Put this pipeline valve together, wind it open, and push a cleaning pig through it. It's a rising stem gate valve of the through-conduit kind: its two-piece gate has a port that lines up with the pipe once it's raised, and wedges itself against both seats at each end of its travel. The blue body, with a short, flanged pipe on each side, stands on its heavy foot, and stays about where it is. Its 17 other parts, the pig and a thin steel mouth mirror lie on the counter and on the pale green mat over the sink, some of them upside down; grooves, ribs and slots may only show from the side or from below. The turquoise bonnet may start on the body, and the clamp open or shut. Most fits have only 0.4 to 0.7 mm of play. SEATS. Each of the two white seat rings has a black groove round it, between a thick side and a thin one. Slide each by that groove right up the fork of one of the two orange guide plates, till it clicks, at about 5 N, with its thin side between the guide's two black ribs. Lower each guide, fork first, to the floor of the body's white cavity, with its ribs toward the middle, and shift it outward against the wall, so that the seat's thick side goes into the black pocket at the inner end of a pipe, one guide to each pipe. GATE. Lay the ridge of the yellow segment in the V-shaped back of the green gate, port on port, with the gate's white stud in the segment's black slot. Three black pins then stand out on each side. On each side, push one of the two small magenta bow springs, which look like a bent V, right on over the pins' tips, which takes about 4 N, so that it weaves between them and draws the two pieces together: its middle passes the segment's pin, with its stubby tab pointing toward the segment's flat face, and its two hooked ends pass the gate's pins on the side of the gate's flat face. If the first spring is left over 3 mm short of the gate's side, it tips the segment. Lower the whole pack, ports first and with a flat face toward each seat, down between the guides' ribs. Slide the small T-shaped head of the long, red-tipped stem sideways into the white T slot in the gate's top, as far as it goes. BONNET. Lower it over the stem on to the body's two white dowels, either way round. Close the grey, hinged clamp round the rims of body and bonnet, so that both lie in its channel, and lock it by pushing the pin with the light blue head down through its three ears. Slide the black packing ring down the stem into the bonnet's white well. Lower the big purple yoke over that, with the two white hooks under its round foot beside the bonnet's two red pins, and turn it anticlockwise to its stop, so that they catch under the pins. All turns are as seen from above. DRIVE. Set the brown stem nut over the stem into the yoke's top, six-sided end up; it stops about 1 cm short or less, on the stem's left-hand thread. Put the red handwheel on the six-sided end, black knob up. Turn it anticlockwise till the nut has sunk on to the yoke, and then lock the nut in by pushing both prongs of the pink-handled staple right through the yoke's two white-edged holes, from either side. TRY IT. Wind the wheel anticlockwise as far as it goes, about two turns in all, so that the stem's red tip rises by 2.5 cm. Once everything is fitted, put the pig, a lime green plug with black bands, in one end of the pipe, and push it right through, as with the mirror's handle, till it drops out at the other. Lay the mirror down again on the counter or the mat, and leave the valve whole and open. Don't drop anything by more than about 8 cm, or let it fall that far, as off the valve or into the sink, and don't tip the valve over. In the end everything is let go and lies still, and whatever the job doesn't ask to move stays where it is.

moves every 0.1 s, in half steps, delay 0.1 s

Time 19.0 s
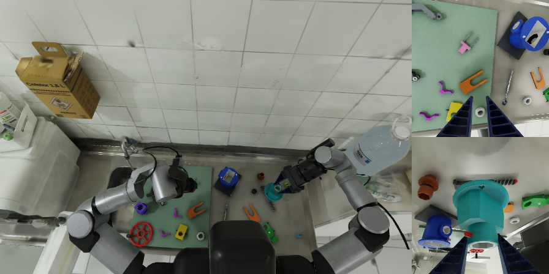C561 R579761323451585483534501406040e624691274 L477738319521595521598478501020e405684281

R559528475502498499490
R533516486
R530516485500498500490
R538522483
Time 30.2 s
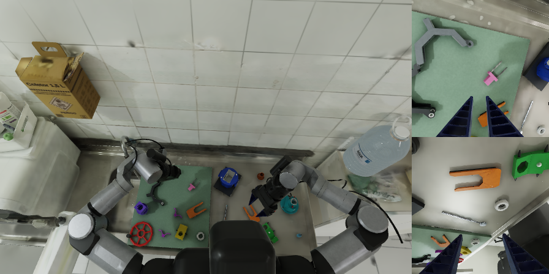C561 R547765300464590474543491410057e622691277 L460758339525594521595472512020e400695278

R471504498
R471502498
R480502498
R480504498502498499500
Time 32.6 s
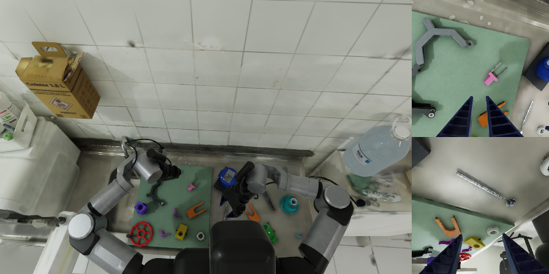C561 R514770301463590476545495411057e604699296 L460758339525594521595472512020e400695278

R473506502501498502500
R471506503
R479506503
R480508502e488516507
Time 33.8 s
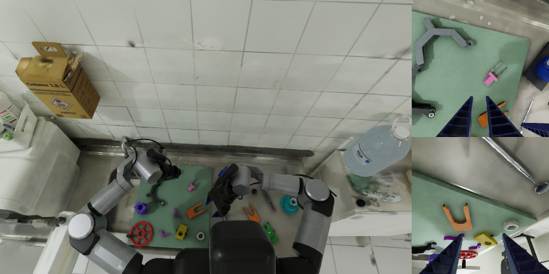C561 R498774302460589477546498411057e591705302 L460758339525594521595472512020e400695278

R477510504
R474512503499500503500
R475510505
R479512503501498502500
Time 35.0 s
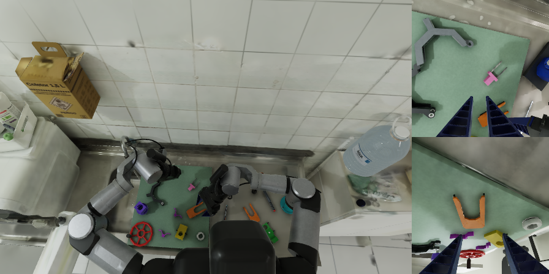C561 R487778304457587477547500412057e583710304 L460758339525594521595472512020e400695278

R492506502
R491504501
R492504502
R492506502
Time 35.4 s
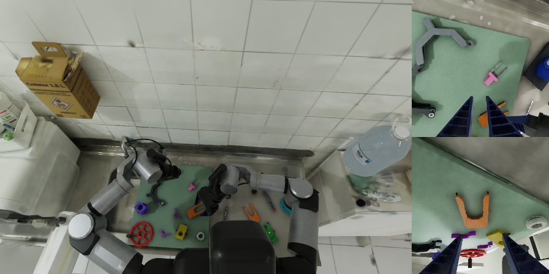C561 R485779304457587477546499411057e581711304 L460758339525594521595472512020e400695278

R494504501
R494504501
R495504503501498502500
R495504503
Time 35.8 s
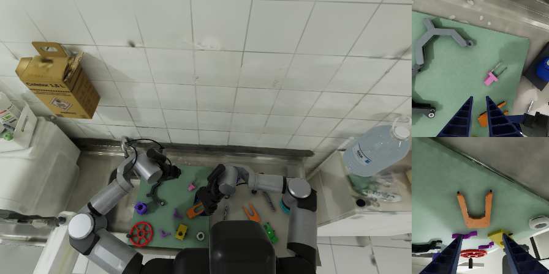C561 R484780305456587477547500412057e580712305 L460758339525594521595472512020e400695278

R494504501
R493504500
R494504501
R494506501
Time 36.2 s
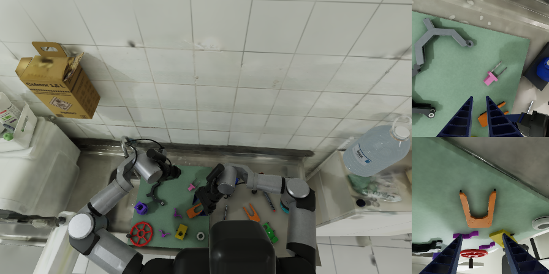C561 R482780305456587477547500412057e579712305 L460758339525594521595472512020e400695278

R494506501501500502500
R497504502
hold
hold
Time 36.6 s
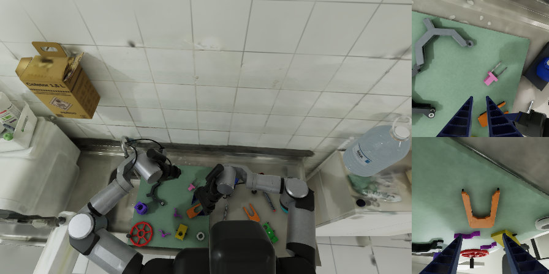C561 R481781305455586477547501412057e578713305 L460758339525594521595472512020e400695278

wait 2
R494514497
R489522493
R491522492
R493518495
R494516497
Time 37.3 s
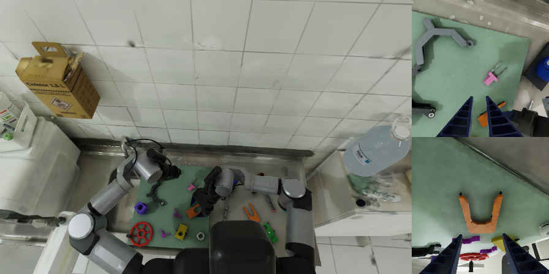C561 R479785304455586477547501412057e576715305 L460758339525594521595472512020e400695278

R494512497
R494510497
R496506498
R499508498
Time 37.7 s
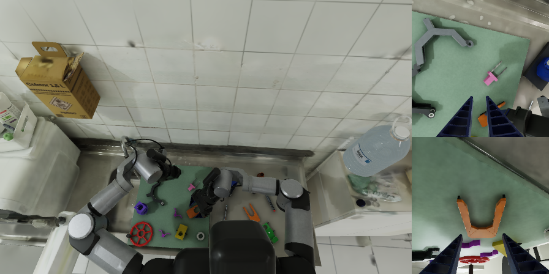C561 R478787303455586477547501412057e575716305 L460758339525594521595472512020e400695278

R497510499
R495510496
R496506498
hold
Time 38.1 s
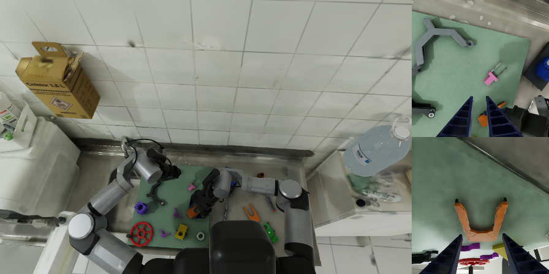C561 R477788303455586477547501412057e575717304 L460758339525594521595472512020e400695278

hold
R500500500500500500460
R500500500500500500460
R500500500500500500460
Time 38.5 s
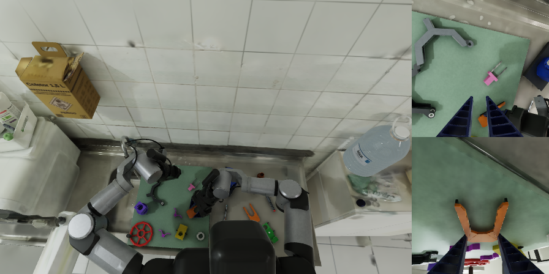C561 R477788303455586477547501412043e574717304 L460758339525594521595472512020e400695278

R500500500500500500460
R500500500500500500460
R500500500500500500460
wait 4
R500488500
R499476503
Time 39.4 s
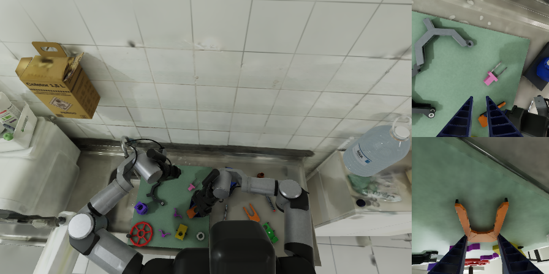C561 R478788303455587477547501412043e575716305 L460758339525594521595472512020e400695278

R502458503
R504450502498502501490
R518434508491512501490
R534424511484520500490
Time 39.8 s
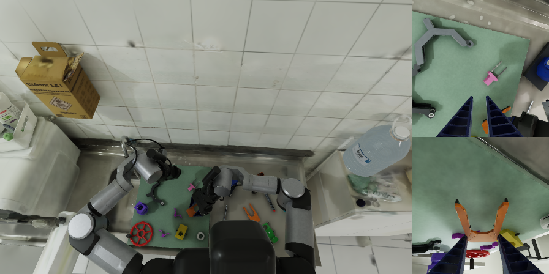C561 R479778303455586475544497410043e578712305 L460758339525594521595472512020e400695278

R548422519479524500490
R556426517477524500490
R564438523478526501490
R566446522476526502490e564500475
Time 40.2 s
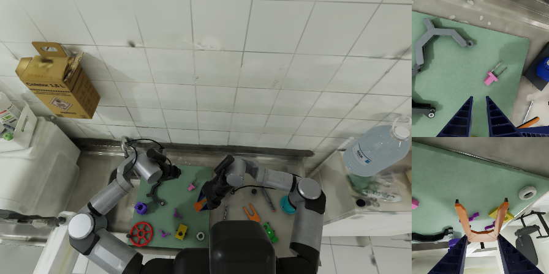C561 R491764307450581471527482405043e589707302 L460758339525594521595472512020e400695278

R568464521476524502490e559508473
R564472523479524503490
R547484517487518501490
R547492517485516502490
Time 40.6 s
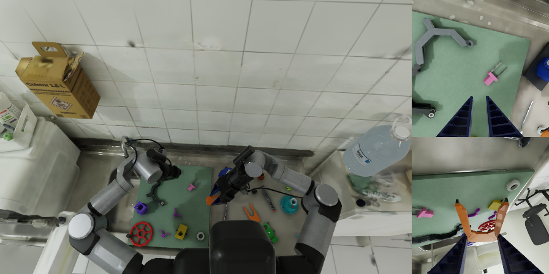C561 R503758312444576468511469406043e600708297 L460758339525594521595472512020e400695278

R558496517481518504490
R551500521485518502490
R549506518486518503490
R558512520482520505490
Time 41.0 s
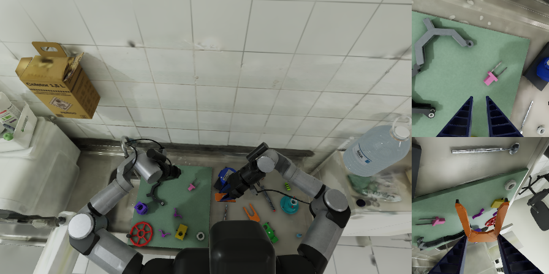C561 R513758315438571466501458409043e607708293 L460758339525594521595472512020e400695278

R555514519485518502490
R549518518486516503490
R555524519485518506490
R555530519484520504490
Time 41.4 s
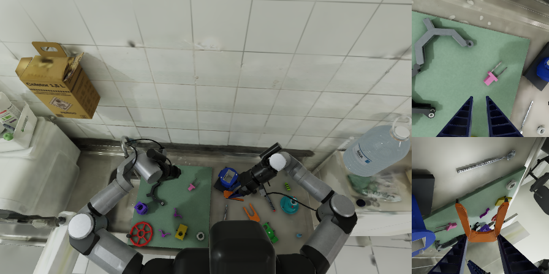C561 R525763319432566467491448415043e612711288 L460758339525594521595472512020e400695278

R547530517486518503490
R540530514489516504490
R537528513490514503490e509526483
R529522511490512503490e505524485
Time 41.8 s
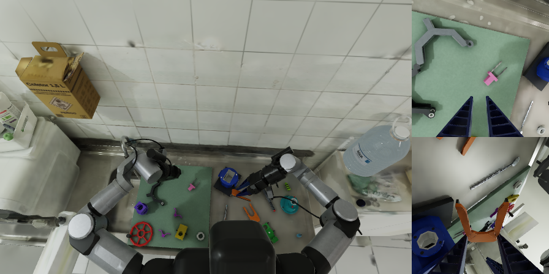C561 R534769322427561470483441422043e615715284 L460758339525594521595472512020e400695278

R516512507495508503490
R512510505497506502490
R510510506498506504490
R510512506497506502490
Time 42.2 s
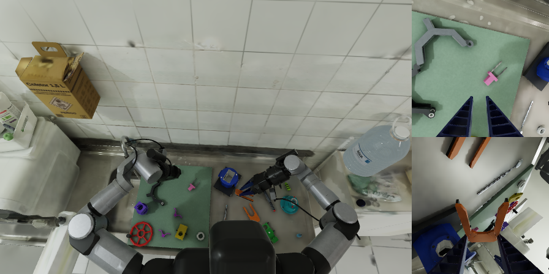C561 R537773323425559471480438425043e616718282 L460758339525594521595472512020e400695278

R507508505
R506506503498504504490
R505508501
R506508503497504502490
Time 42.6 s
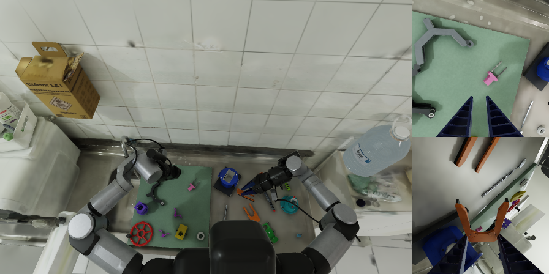C561 R539775324423558473478436426043e616719282 L460758339525594521595472512020e400695278

R506504503
R505504501
hold
hold
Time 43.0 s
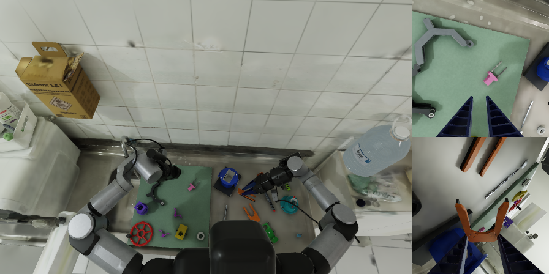C561 R540776324423557473477435427043e616720282 L460758339525594521595472512020e400695278

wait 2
L512500497497496495500
L525502495497494490500
L529502495496494489500
L528504493496496489500
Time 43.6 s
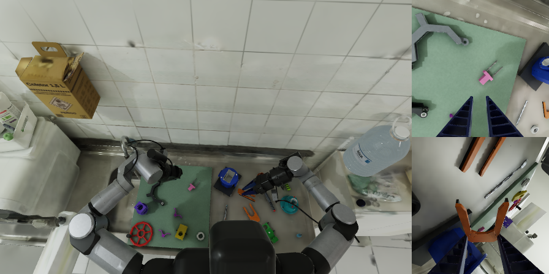C561 R540776324422557473478435427043e616720282 L464759338529594520593467516020e400696278

L528502496497496488500
L527502494497494490500
L528502493497494490500
L530502492496496489500
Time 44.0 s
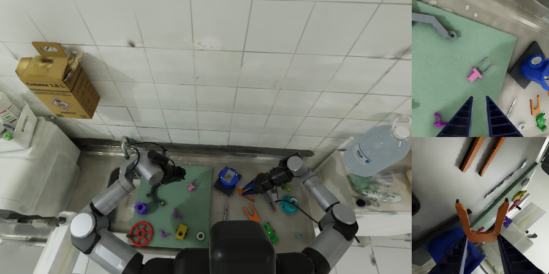C561 R540776324422557473478435427043e616720282 L469759337536591519590461520020e400698278

L528504493496496489500
L528504493498494489500
L526502492497494490500
L526502492498496492500
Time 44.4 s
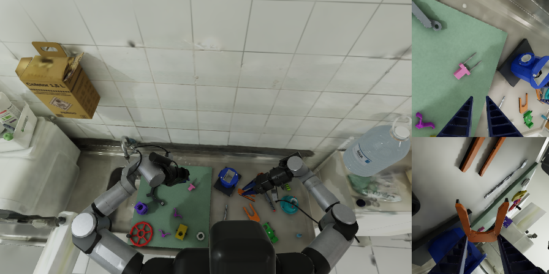C561 R540776324422557473478435427043e616720282 L475760335542589518586455524020e400700278

L528502493497496490500
L529502490497496490500
L528502493497496490500
L528502493498496492500
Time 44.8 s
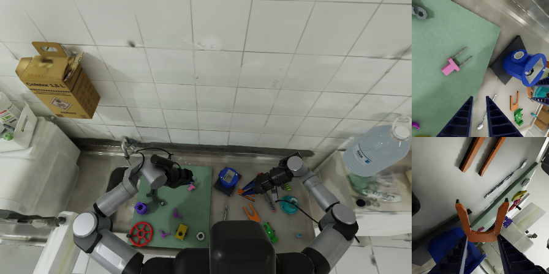C561 R540776324422557473478435427043e616720282 L481760334547586518582450528020e400702278

L528502493497494490500
L522502494498496492500
L521504493499498494500
L526502492498496492500
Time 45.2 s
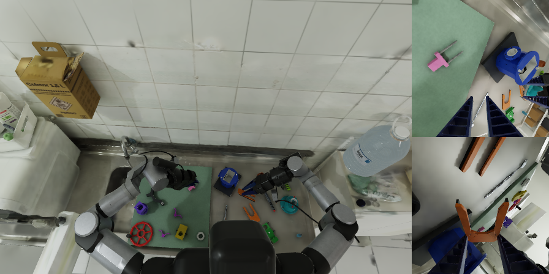C561 R540776324422557473478435427043e616720282 L486761333551584518578446532020e401704279

L529502490497496490500
L528504493498496492500
L528504493498496492500
L528504493497496490500
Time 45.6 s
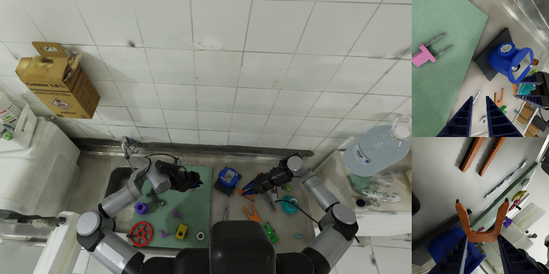C561 R540776324422557473478435427043e616720282 L492762331556581518573442535020e401706279

L524504493496496493500
L524504493496496493500
L528504493498496492500
L528506493498496492500
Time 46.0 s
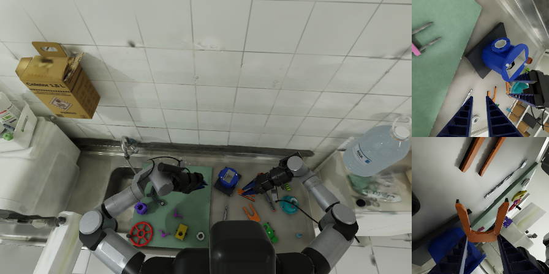C561 R540776324422557473478435427043e616720282 L497763330560578518568438539020e402709280

L529506490498498492500
L527506491498496492500
L528506493498496492500
L526506492496498493500
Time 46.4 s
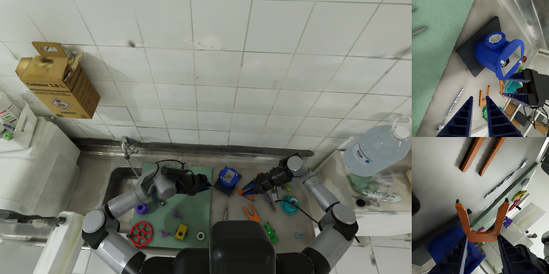C561 R540776324422557473478435427043e616720282 L503763329564574519564435542020e403712280

L526506492496496493500
L528506496498496492500
L528508493498496492500
L527508494495496491500
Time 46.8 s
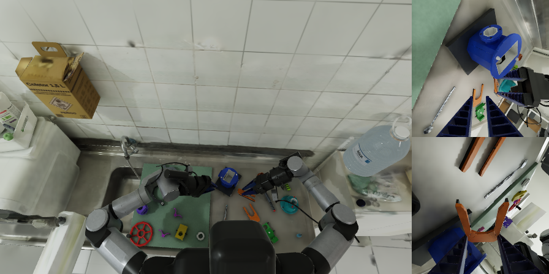C561 R540776324422557473478435427043e616720282 L509765328568571519559432545020e405715281

L528508493495496491500
L528508496498496492500
L525506495499498494500
L527508494496496493500
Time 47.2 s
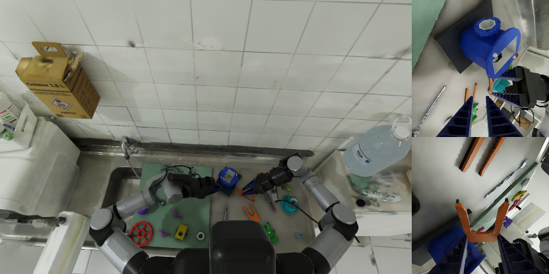C561 R540776324422557473478435427043e616720282 L514766327571568519554430547020e406719282

L526508497498496492500
L525510495498496492500
L523508496496496493500
L522508494497498495500
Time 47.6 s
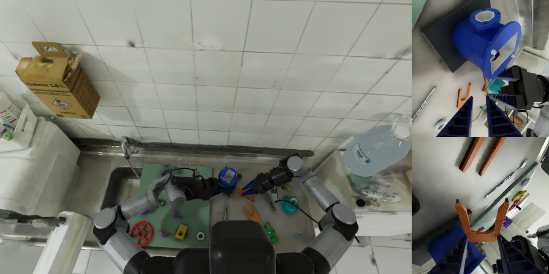C561 R540776324422557473478435427043e616720282 L520767326574564520548428550020e408723282

L518506499497498495500
L515506498497498495500
L513506499498496497500
L513506499498496497500
